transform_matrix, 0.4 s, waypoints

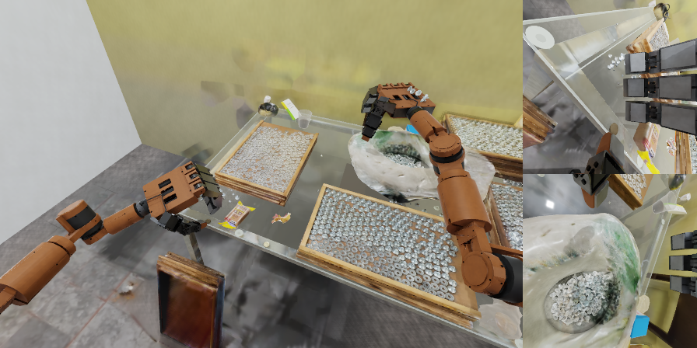R 845 -400 172, -8 13 -99, -63 76 15, 114, tips -129 -30 147, -226 -161 108, -202 -193 106, -176 -221 96. L 584 175 20, 13 -14 -98, 94 -30 17, 35, tips -134 62 126, -131 104 125, -107 130 126, -81 152 113. Base. Camera 85 2 649, 74 0 -67, -1 -100 0
right matrix: -0.775 -0.627 -0.080 0.845 -0.632 0.764 0.130 -0.400 -0.020 0.151 -0.988 0.172; gripper: 0.114; thumb: -0.129 -0.030 0.147; index: -0.226 -0.161 0.108; middle: -0.202 -0.193 0.106; ring: -0.176 -0.221 0.096
left matrix: 0.318 0.939 0.131 0.584 0.943 -0.299 -0.145 0.175 -0.097 0.170 -0.981 0.020; gripper: 0.035; thumb: -0.134 0.062 0.126; index: -0.131 0.104 0.125; middle: -0.107 0.130 0.126; ring: -0.081 0.152 0.113
base: 0.000 0.000 0.000

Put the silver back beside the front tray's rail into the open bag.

right matrix: -0.782 -0.618 -0.078 0.847 -0.611 0.735 0.295 -0.391 -0.125 0.278 -0.952 0.179; index: -0.225 -0.161 0.107; middle: -0.202 -0.193 0.105; ring: -0.175 -0.220 0.096
left matrix: 0.318 0.939 0.133 0.584 0.943 -0.299 -0.144 0.175 -0.096 0.172 -0.981 0.020; index: -0.132 0.104 0.125; ring: -0.081 0.153 0.114
